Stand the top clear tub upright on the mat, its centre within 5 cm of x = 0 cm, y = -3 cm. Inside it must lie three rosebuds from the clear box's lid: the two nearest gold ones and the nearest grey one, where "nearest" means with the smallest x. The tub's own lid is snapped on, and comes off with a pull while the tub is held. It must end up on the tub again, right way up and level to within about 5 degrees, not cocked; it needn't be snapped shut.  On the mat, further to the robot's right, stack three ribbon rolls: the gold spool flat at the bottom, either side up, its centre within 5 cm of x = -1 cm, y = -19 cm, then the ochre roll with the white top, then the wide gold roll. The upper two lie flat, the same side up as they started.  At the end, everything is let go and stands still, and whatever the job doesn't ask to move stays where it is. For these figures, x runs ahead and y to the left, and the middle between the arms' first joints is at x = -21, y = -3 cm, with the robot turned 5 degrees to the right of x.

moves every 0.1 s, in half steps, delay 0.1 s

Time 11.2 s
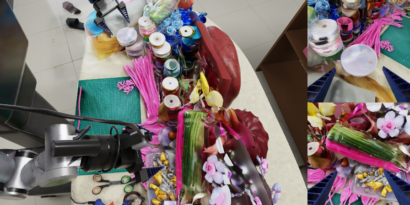C564 R501663288580557520524501403103e396659269 L459684434561550438429500430104e376599456

L524518474
L522518476
L520514478
L518512482
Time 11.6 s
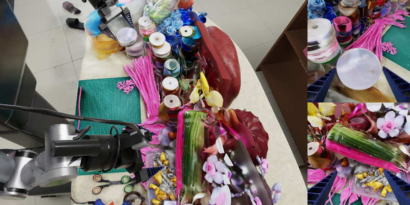C564 R501663288580557520524501403103e396659269 L463688429561550438429500430104e378603456

L512508488
L506504494
L502502500502502500460
L500502500500502500460
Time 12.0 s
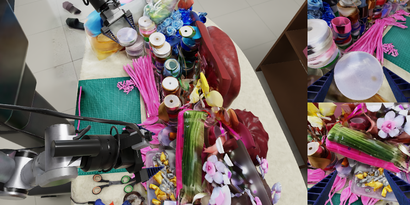C564 R501663288580557520524501403103e396659269 L465689427561549438428500430101e379605456

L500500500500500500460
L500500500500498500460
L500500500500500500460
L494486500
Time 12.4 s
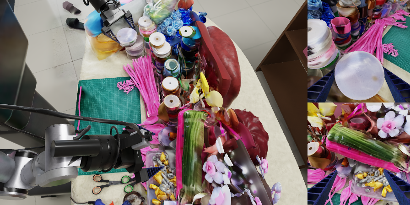C564 R501663288580557520524501403103e396659269 L465690427561549438428500430098e379605456

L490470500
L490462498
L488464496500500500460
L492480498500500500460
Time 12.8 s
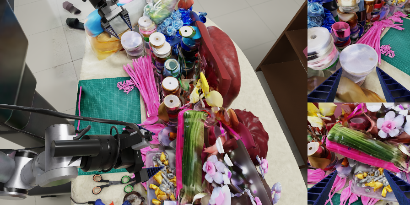C564 R501663288580557520524501403103e396659269 L463684427560550438428500431067e378599456

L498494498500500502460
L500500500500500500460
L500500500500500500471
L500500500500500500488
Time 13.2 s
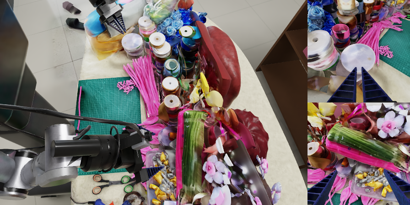C564 R501663288580557520524501403103e396659269 L463682427560550438428500431006e378596457

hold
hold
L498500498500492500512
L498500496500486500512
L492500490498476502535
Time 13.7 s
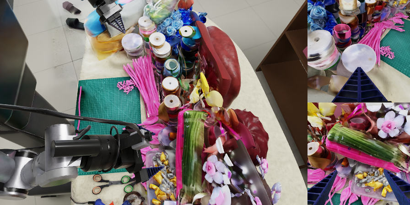C564 R501663288580557520524501403103e396659269 L463682427563550440431501428006e376596457

L492498488500468500527
L488500484500466502540
L490498484498468502529
L492498488496478500517
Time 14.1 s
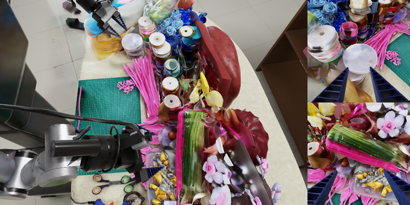C564 R501663288580557520524501403103e396659269 L462682425574551456449501414055e367594456

L494496490498478500529
L494498492500474500526
L494496488498480498514
L498496492498484498514
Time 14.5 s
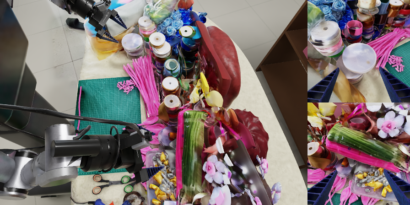C564 R501663288580557520524501403103e396659269 L461682424581550469464501407089e355600452

L498496496500484500513
L498496496500490500507
L500496496
hold
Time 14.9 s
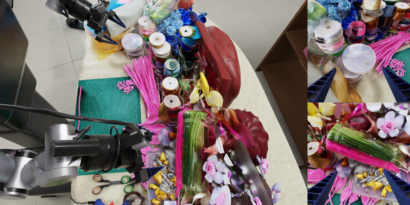C564 R501663288580557520524501403103e396659269 L460682423583550476473500404102e349606448

hold
hold
L514510496
L528518492
L536518492
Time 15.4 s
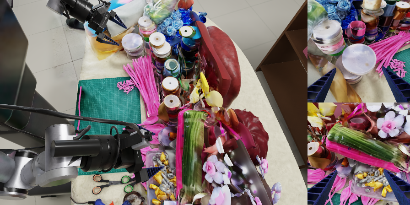C564 R501663288580557520524501403103e396659269 L462683422583550477473500404102e350608448

L534518492
L522512494
L518510494
L518512496
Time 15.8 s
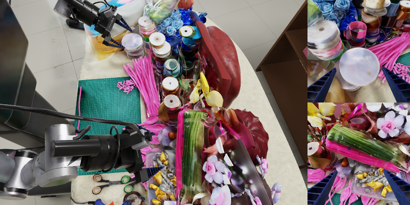C564 R501663288580557520524501403103e396659269 L468686421583550477473500404102e354614448

L518510496
L512508498
L510506496
L510506498
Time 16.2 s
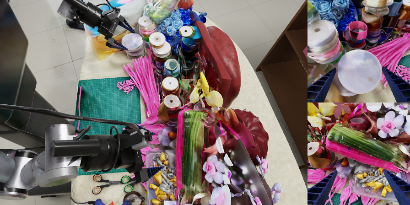C564 R501663288580557520524501403103e396659269 L471688420583550477473500404102e357617448

L512506498
L510508498
L508506498
L506504498
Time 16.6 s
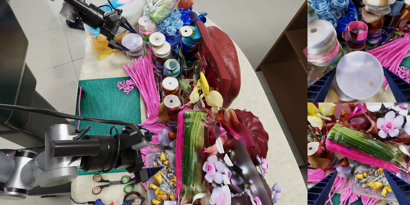C564 R501663288580557520524501403103e396659269 L472689419583550477473500404102e358618448

L506504498
L504502500
hold
hold
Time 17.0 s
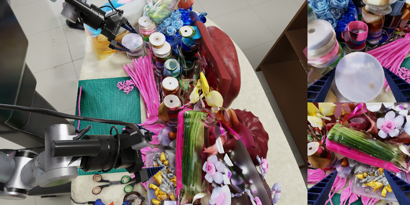C564 R501663288580557520524501403103e396659269 L473690419583550477473500404102e359619448

hold
L500500500500500500460
L500500500500500500460
L500500500500500500460
L500500500500500500460
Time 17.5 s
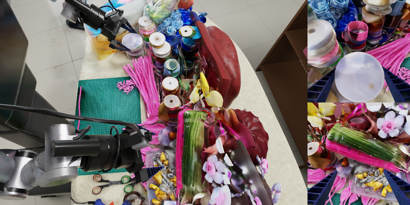C564 R501663288580557520524501403103e396659269 L473690419584550477473500404097e359619448

L500500500500500500460
L496486498
L490470498
L488462496
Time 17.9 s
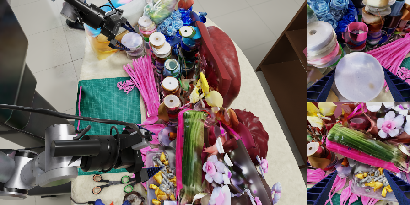C564 R501663288580557520524501403103e396659269 L473688419583550477473501404097e359618448

L488464496
L492478498
L496492498
L498500500
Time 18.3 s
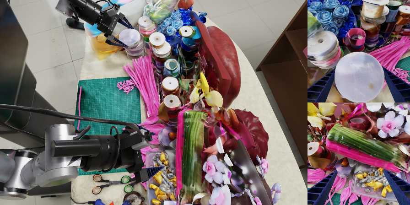C564 R501663288580557520524501403103e396659269 L471682419584550477473501404097e356614449

hold
hold
R484510510502494498500 L492504480498504500490
R466522518502490496500 L484510460498508500490
R450534524502488498500e422496457 L477514442500512500490
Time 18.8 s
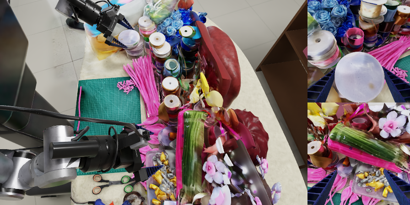C564 R499664289580556523527501404103e393659268 L470683416583550475471500404097e356614449

R444538531504484496500e417488443 L475514436500514500490
R442542531502482496500 L475514434500514500490
R462528518502490500500 L486508460500510500490
R464524518502492498500e452478458 L486508458498510500490
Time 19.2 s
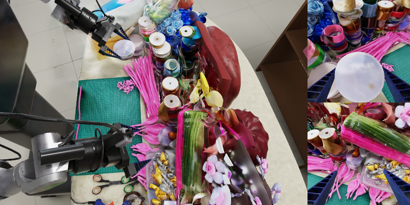C564 R489671295579553532536502407103e376657261 L465686404580550468463500407097e354617447

R454528526502486494500e437468447 L481512444500512500490
R438544531502482498500 L475514432500514500490
R458530520502490500500 L484508454500510498490
R458530520502490500500 L482508454500510500490
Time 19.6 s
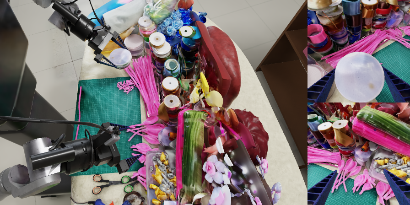C564 R480676300577549540545502411103e365652254 L461689394577550461455500411097e354620446

R450532528504486494500e452466470 L479512442500514500490
R440544529504484496500e452460464 L475512432498516498490
R456534520502488500500 L484508454500510498490
R460530520502490500500 L484508454500510500490
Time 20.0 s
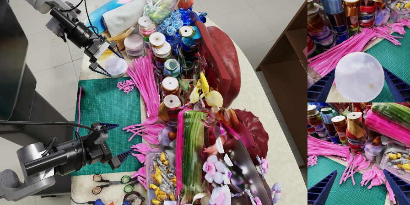C564 R471682305575546548553502415103e357646248 L456691383574550455447500415097e355623445

R452532528504486496500 L479512442500512500490
R438544529504484498500 L475514432500514500490
R458532518502490500500 L484508454500510500490
R458530520502490500500 L484508454498510498490
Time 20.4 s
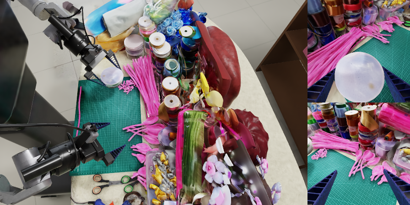C564 R461688310571542556561503421103e354640242 L452694372569551449441500419097e355627442

R450532528504486496500 L479512442500514498490
R438544531502482498500 L473516434500514500490
R458530522502488498500 L484508456500510500490
R462526522502488496500 L484508454500510500490
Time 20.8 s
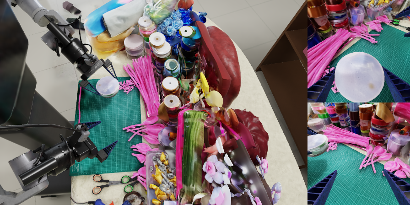C564 R452694315566539564568502427103e356636235 L448696361565550443434500425097e357632440

R450532528502486496500 L479514444500514500490
R440542531504484498500 L473516434498514500490
R460528522504488498500 L484510458500510500490
R460528520500488496500 L486512464500510500490
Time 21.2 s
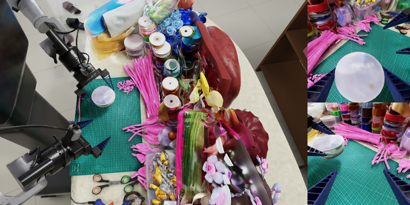C564 R442700320561536570575502434103e363634229 L443699350560550437428499431097e359636437

R454530528502486494500 L486520460502512498490
R446536527502484498500 L484522458500510500490
R464526518502488498500 L490514472500506500490
R472520516502492498500 L494522484
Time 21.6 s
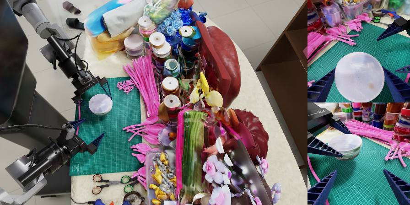C564 R435705324556533576580501440103e369635227 L441702343556550434424500435097e362639435

R474518514502492498500 L496528488
R474516514502492498500 L496528490
R484512510 L498518494
R492506504 L500514496
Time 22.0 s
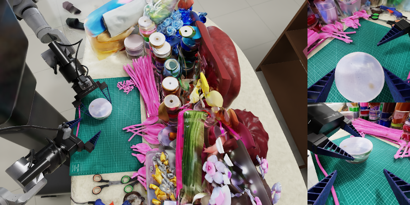C564 R429709327552531580584500445103e373637228 L439707341555550433423500436097e362642432

L502514498
L502512498
L502512500
L500510498
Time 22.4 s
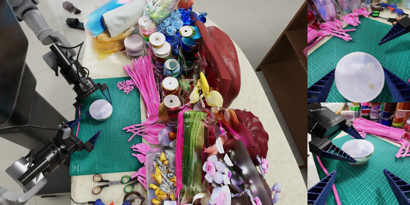C564 R428710327552531580584500445103e373637228 L439710340555550433423500436097e362643431

L500512498
L500510498
L502506498
hold
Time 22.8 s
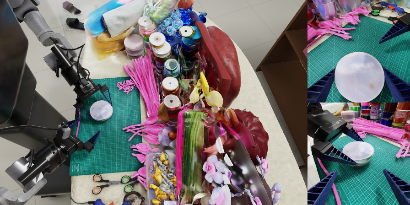C564 R428710327552531580584500445103e373637228 L440712340555550433423500436097e362644431

hold
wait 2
R510508516
R518514532
R528518544
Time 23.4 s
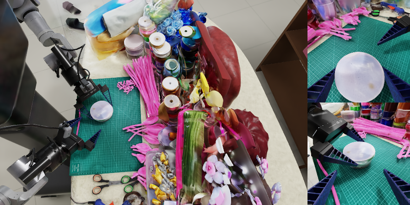C564 R429710329552531580584500445103e373638229 L440712340555550433423500436097e363644430

R532522546
R534520542
R530518536
R526514530
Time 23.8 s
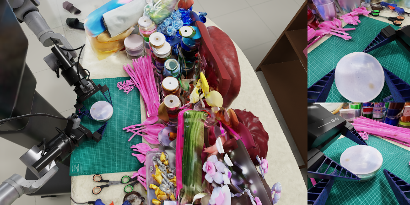C564 R434714339552530580584501446103e375646237 L440712340555550433423500436097e363644430

R522512526
R516508516
R512504508
R508502502500500500460
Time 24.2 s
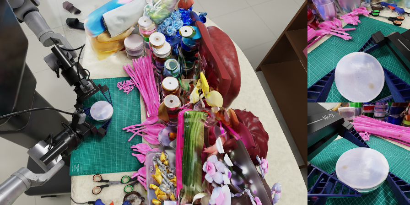C564 R437717344551531580584500446104e377650242 L440712340555550433423500436097e363644430

R506500500500500500460
R506496498500500498460
R502494504502500500460
R502494504502500500460
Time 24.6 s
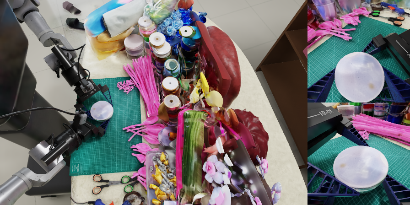C564 R438718344551532580584499446081e378650242 L440712340555550433423500436097e363644430

R502494504502502500460
R502494504 L498490502
R502494504 L498480502
R502496502 L500470500
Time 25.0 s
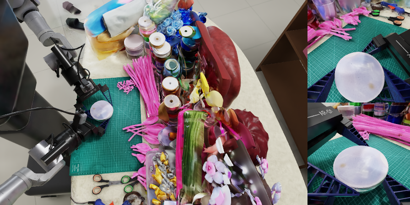C564 R438717344551531580584500446081e377650242 L440711340555550434423500436097e363644431

L498466496
R502506494 L500464492
R500510490 L498464488494502498490
R500512488 L500464488494502498490
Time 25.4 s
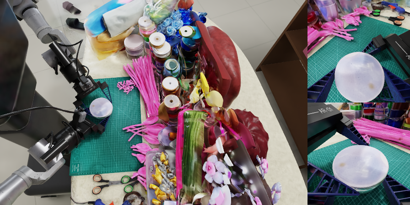C564 R438715345552530580584501446081e377650242 L440708341555552434423501436097e362642432

R500506494 L500476494
R498504498 L502478496
L502478496
L504478496
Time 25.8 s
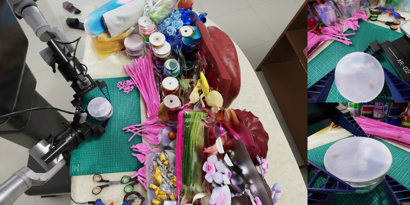C564 R439716345552530580584500445081e377650242 L439704340554551433422501437097e362641433

L504478496
L502482498
L502488498
L502490498
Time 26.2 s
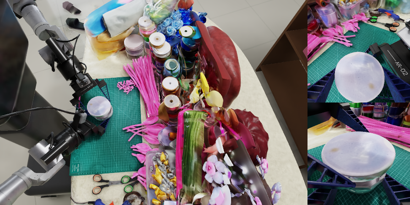C564 R438716345552530580584500445081e377650242 L439702340554551433422501437097e362641434

L502490496
L502492496
L504492496
L502492498
L502494498
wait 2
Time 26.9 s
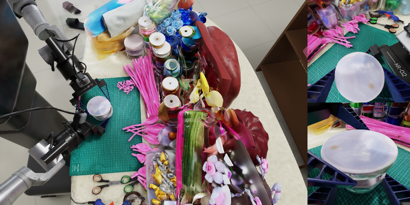C564 R438716345552531580584500445081e377650242 L439701340555550433422500437097e361640434

hold
R500500500500500500524 L496500516
R500500500500500500524 L492498532
R500482498500500500519 L485498554
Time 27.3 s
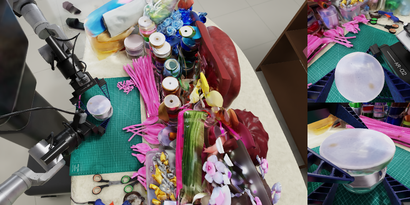C564 R438716344552531580584500445092e377650242 L439701342555550433422500437097e361638436

R502464498 L481496564
R502464500 L486500550
R510460486498504502500 L486498550
R516452474496506506500 L483496562
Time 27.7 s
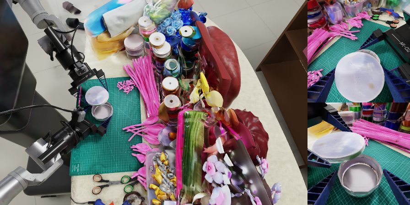C564 R439711344552532579584500445102e373648241 L436700353555550433422500437097e360629443

R520448474498508506500 L481500564
R528464462496512512490 L483500560
R539478448492518518490 L483500562
R538482452492518514494 L485502554
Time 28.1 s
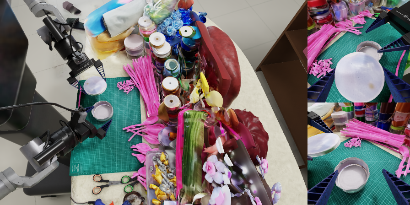C564 R443704337554540574580504440096e363645241 L433699365555549432422500437097e360619448

R538484452494518514492 L488502540
R541486446492520516492 L490500532
R538484450492518514495 L492500526
R536484450492518514491 L496502514
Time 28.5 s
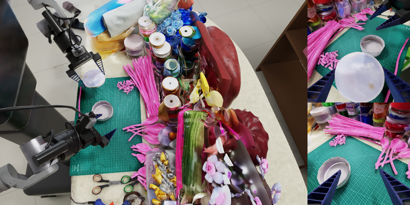C564 R450702326558551564570509429086e357646247 L431698373555550433422500437097e360612451

R543486444490518516492 L498502504
R538486452494516514500
R542482452494516512491
R543484446490518516491
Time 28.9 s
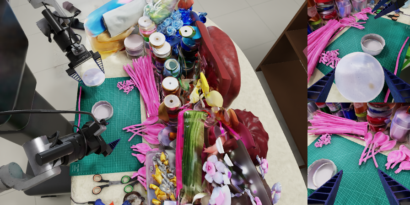C564 R457701315558562553559513421077e359649252 L430699374555550433422500437097e360611451

R542482454492516512495
R542482456492516512492
R543484446490518516492
R540480454492516512495e564512487
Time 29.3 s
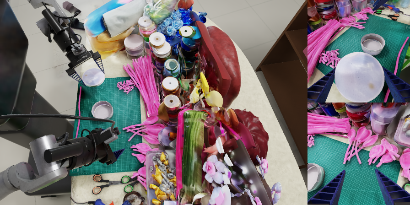C564 R464699304555573541547513413066e368653253 L430699374555550433422500437097e360611451

R540482454492516512491e570508483
R543486446490516516492
R542486452492516514500
R540486452492516514492
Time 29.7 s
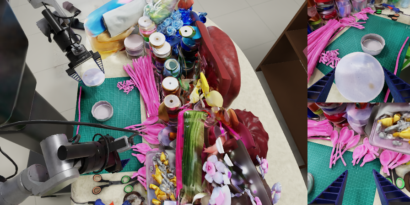C564 R472696293551581529534512407056e382655251 L430699374555550433422500437097e360611451

R541486448492518516492
R540484452492516514495
R540486454492516514491
R543486448490518516492e582472475
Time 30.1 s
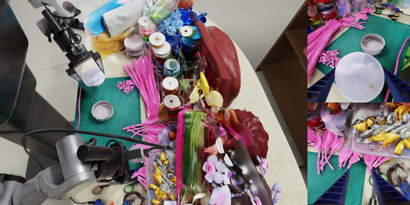C564 R479694283543588518521509403047e397654250 L430699374555550433422500437097e360611451

R538486452492516514495e572466467
R532490458492512512492
R526494466494510512492
R526492472496510510500e548466476
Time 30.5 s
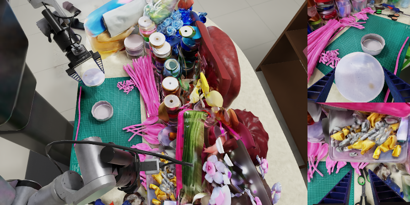C564 R486692273535593508509505401036e410649246 L430699374555550433422500437097e360611451

R522492476496510508500e540462470
R516494480494506506500
R508496492
R508498494498502504500e516474478
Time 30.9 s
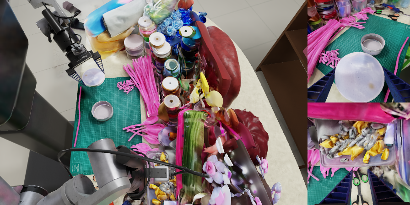C564 R490691268531595503503502400034e417643243 L430699374555550433422500437097e360611451

R508498492e520468472
R510496488498502502500
R506498494498502504500
R508496494498502504500e518472484
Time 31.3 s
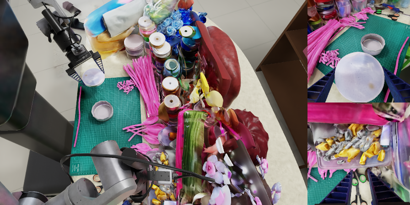C564 R491691266528596501501501400034e420639239 L430699374555550433422500437097e360611451

R508496494498502504500e518466476
R508498490
R504500498
hold
